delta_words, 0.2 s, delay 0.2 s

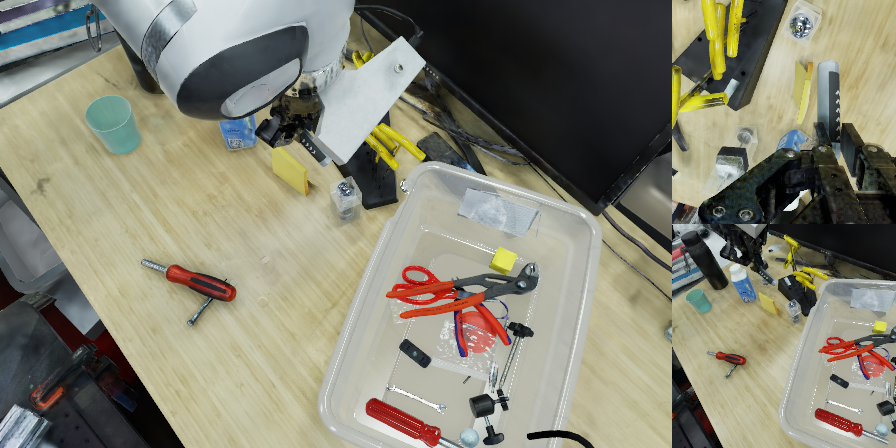R -46 573 431, -6 97 24, -62 15 -77, 16. Camera 813, 0 89 46, 100 0 0

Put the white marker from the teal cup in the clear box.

R right 65 down 8 near 19 tipnear 1 ccw 3 tipright 4 close 16
